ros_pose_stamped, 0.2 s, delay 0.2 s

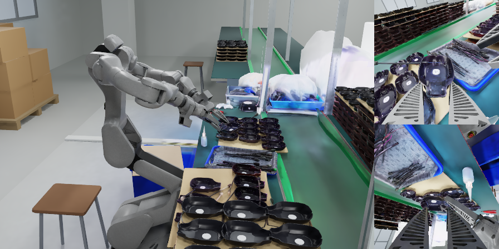R 475 83 170, 61 54 -57, -72 68 -12, 44. L 527 189 111, 69 -45 -57, -64 -75 -19, 63. Camera 530 -1767 829, -10 93 -34, 99 10 0
right_pose: {position: {x: 0.4748, y: 0.0834, z: 0.1703}, orientation: {x: -0.375, y: 0.804, z: 0.131, w: 0.442}}
right_gripper: {position: 0.0440}
left_pose: {position: {x: 0.5273, y: 0.1892, z: 0.1106}, orientation: {x: 0.814, y: -0.348, z: 0.459, w: 0.080}}
left_gripper: {position: 0.0628}

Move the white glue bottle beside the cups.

right_pose: {position: {x: 0.4158, y: 0.0690, z: 0.1482}, orientation: {x: -0.353, y: 0.795, z: 0.156, w: 0.468}}
right_gripper: {position: 0.0579}
left_pose: {position: {x: 0.5249, y: 0.1935, z: 0.1128}, orientation: {x: 0.828, y: -0.339, z: 0.431, w: 0.117}}
left_gripper: {position: 0.0232}
